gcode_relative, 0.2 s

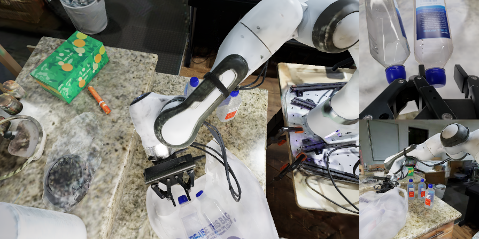R 574 354 51, -38 63 -67, 90 41 -13, 45. Camera 582 451 808, 2 -44 -90, -100 -7 1

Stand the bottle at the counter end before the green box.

G91 G1 X5.7 Y-14.9 Z39.4 A-5.8 B-2.9 C1.6 S44.1
